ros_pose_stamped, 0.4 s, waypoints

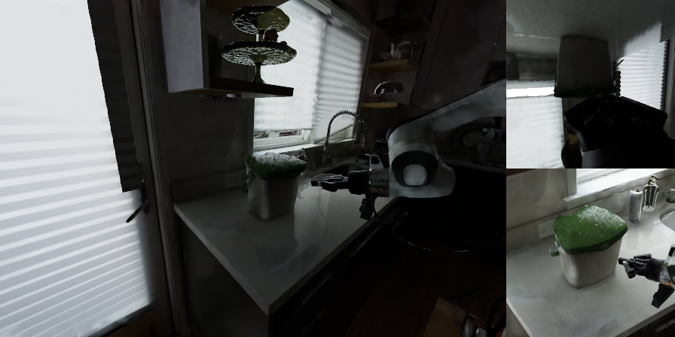R 515 -17 189, 91 32 -25, -32 95 3, 0. Camera 137 550 434, 76 -58 -29, -60 -80 3
pose: {position: {x: 0.5146, y: -0.0175, z: 0.1894}, orientation: {x: -0.119, y: 0.782, z: 0.111, w: 0.602}}
gripper: {position: 0.0002}

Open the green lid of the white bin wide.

pose: {position: {x: 0.5177, y: -0.0150, z: 0.1902}, orientation: {x: -0.128, y: 0.769, z: 0.102, w: 0.618}}
gripper: {position: 0.0000}
